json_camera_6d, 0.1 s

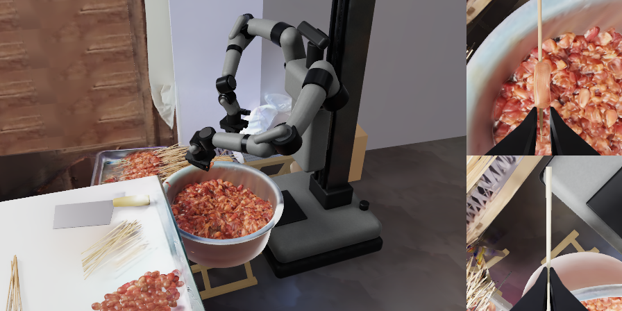R 4 -62 2114, 1 83 56, 87 27 -41, 2. L -103 47 1953, 21 57 80, 86 28 -42, 12. Camera 1601, 0 -83 -56
{"right": {"position": [0.004, -0.062, 2.114], "rotation": [0.489, -0.495, 0.718, 0.872, 0.269, -0.408], "gripper": 0.002}, "left": {"position": [-0.103, 0.047, 1.953], "rotation": [0.460, -0.776, 0.433, 0.864, 0.278, -0.420], "gripper": 0.012}}

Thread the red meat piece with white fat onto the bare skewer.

{"right": {"position": [0.004, -0.062, 2.114], "rotation": [0.487, -0.496, 0.719, 0.873, 0.267, -0.408], "gripper": 0.000}, "left": {"position": [-0.101, 0.043, 1.959], "rotation": [0.447, -0.778, 0.442, 0.873, 0.272, -0.404], "gripper": 0.011}}
